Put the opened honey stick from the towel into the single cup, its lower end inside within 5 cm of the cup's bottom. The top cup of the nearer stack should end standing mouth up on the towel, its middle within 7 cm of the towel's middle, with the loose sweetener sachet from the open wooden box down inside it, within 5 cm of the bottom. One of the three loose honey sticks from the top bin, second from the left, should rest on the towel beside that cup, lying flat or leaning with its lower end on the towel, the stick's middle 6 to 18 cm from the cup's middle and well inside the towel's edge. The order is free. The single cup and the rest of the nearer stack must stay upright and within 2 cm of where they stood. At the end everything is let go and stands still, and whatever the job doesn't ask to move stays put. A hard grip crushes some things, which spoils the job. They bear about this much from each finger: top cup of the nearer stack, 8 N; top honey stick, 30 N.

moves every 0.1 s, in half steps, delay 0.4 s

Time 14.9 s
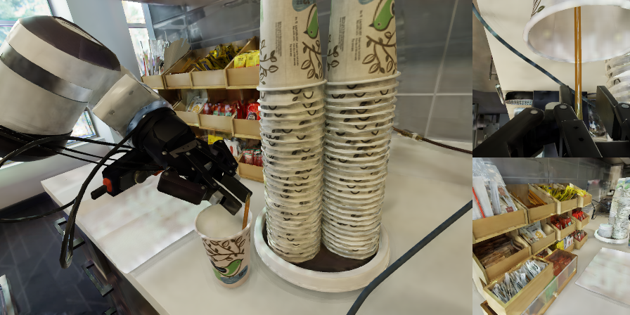C523 R497546317570558458552500586027e364441310

hold
hold
hold
hold
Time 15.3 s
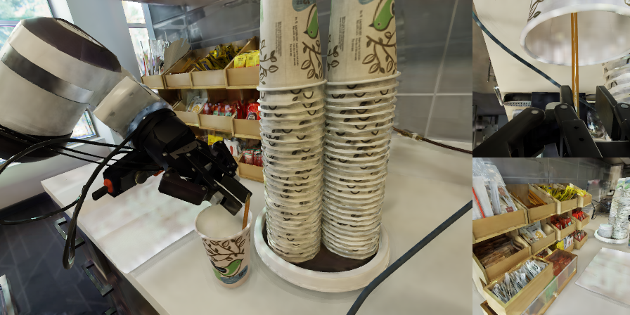C523 R497546317570558459551500586026e364441310

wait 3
R475476516
R452452531
R447420547490500487510
R451390555480500473510
R463376549473502462516
R473378545473504457509
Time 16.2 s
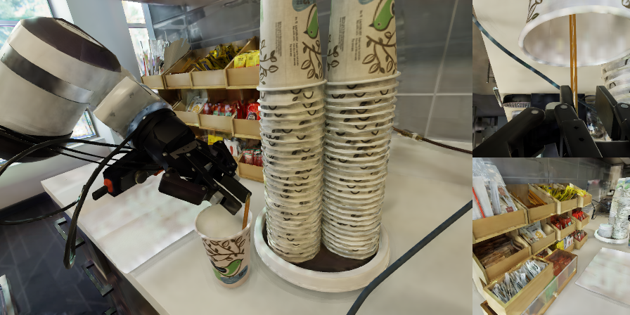C523 R496546319570559459551499586026e362442310

R486382542472506454523
R497382540473506452516
R511380541472504451513
R521378541473504452500
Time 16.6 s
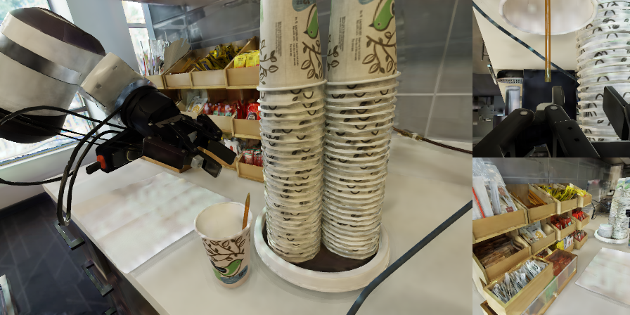C523 R492534328576548457549500587043e351444312

R533380535473502452515
R543380533475502454515
R551382529475502454523
R558384526477504455514
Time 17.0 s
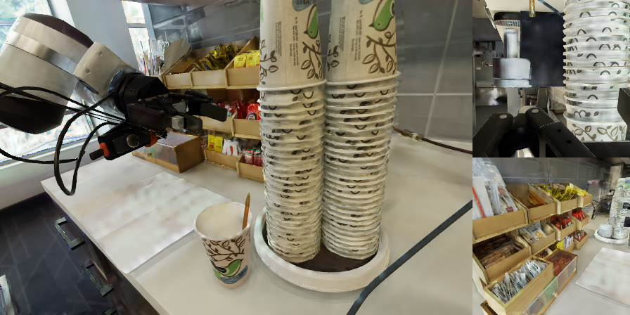C523 R491518334584522451550501586062e344447317

R544420521486504469512
R531452516495502484500
R517474510500502493500
R508480509502502494500
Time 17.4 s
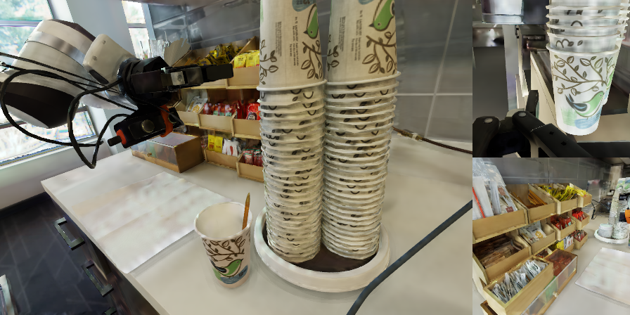C523 R496501338586494450550502587081e346448322

R504484508502502494500
R504484508
R505488506
R505492504
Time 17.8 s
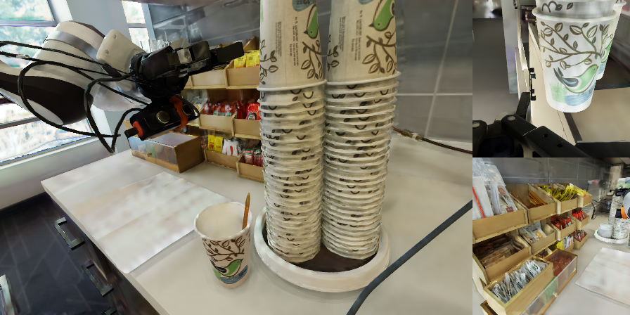C523 R500495339585484450550502586088e350447325

R503498500
hold
hold
hold
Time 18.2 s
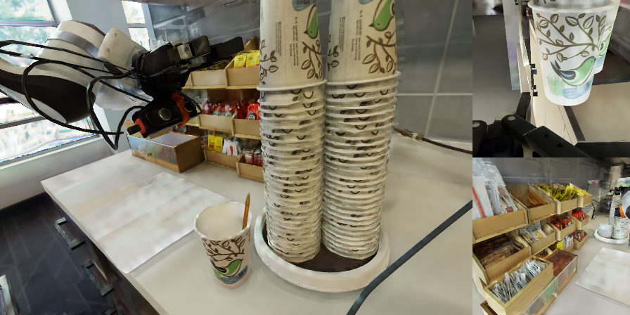C523 R500494340585482450551500586088e351447325

hold
hold
R523498482
R548496466
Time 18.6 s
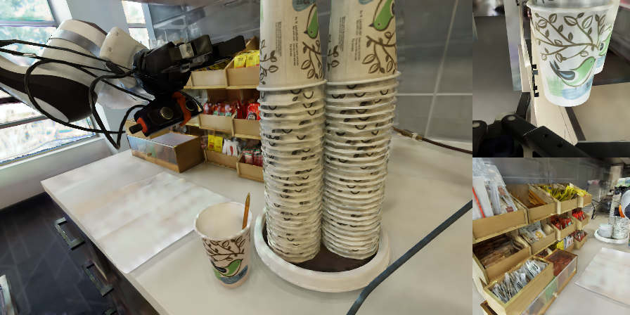C523 R501494340585483449551499586088e352447324

R559498459
R573502453
R578504456
R575506461
R568506466504498505500
R560508473504498505500
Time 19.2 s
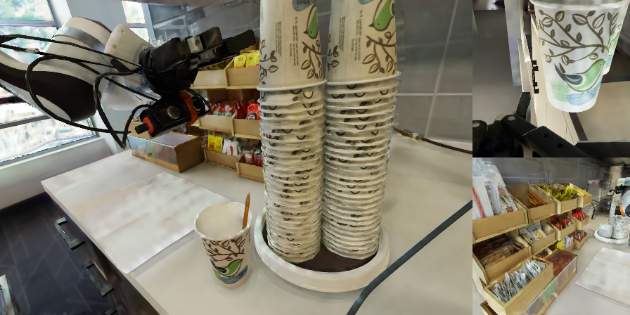C523 R505492336584480449552500586088e356446324

R548508479
R535508487
R521508496
R510508500
